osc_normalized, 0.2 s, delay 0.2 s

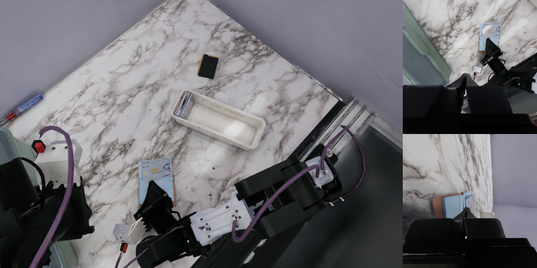R 307 46 26, 93 -1 -37, 35 -29 89, 0. L 320 152 243, 32 -26 -91, -64 -77 -1, 0. Camera 149 3 752, 21 -22 -95, -72 -69 0

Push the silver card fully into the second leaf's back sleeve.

[0.005, -0.003, 0.003, -0.001, 0.009, 0.003, 1.00, 0.000, 0.000, 0.000, 0.000, 0.000, 0.000, 0.99]
